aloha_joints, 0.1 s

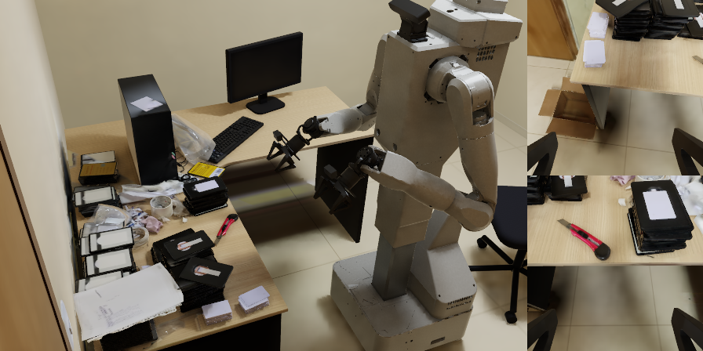R joints 6 -26 19 124 -50 -47 -46, 521 -175 205, 79 0 -61, 0 -100 0, 89. L joints -9 19 -14 -133 55 55 -59, 485 197 266, 78 10 -61, 13 -99 0, 89. Torso joints -239. Base. Head 0 29. Camera 1168 1455 1349, -29 -77 -56, -94 35 0
[-0.161, 0.339, -0.245, -2.325, 0.954, 0.951, -1.033, 0.99, 0.107, -0.451, 0.339, 2.158, -0.874, -0.816, -0.804, 0.99, -0.239, 0.000, 0.000, 0.000, 0.000, 0.504]

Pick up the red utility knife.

[-0.161, 0.339, -0.245, -2.325, 0.954, 0.951, -1.033, 0.99, 0.107, -0.451, 0.339, 2.159, -0.874, -0.816, -0.804, 0.99, -0.239, 0.010, -0.002, 0.000, 0.000, 0.504]
